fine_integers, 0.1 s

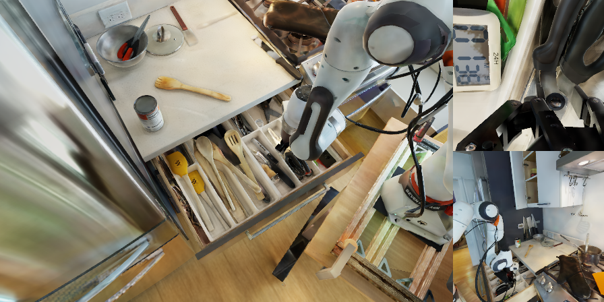R 393 8 -124, 0 1 -100, 4 100 1, 34. Camera 247 537 880, 28 -34 -90, -77 -63 0
39305,833,-12423,587,31366,208,3436

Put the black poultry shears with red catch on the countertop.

38907,1142,-4320,469,31446,74,29
